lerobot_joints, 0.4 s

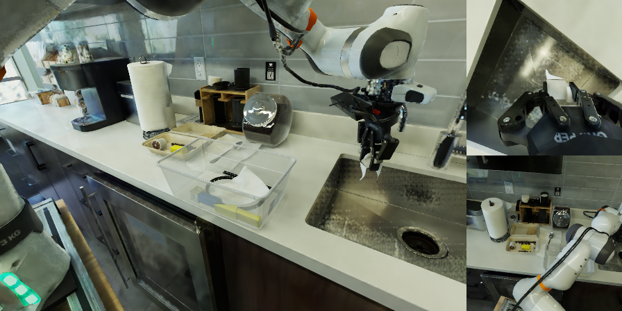R joints -25 58 2 -63 -3 121 23, 703 -317 89, -1 -1 -100, 73 69 -1, 47. Camera 90 -444 407, 61 64 -47, 70 -71 -6
{"j1.pos": -25.4, "j2.pos": 57.5, "j3.pos": 2.0, "j4.pos": -62.7, "j5.pos": -2.8, "j6.pos": 120.6, "j7.pos": 23.0, "grip.pos": 54}

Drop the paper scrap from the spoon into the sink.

{"j1.pos": -26.0, "j2.pos": 60.4, "j3.pos": 2.7, "j4.pos": -58.9, "j5.pos": -2.8, "j6.pos": 119.9, "j7.pos": 22.6, "grip.pos": 9}
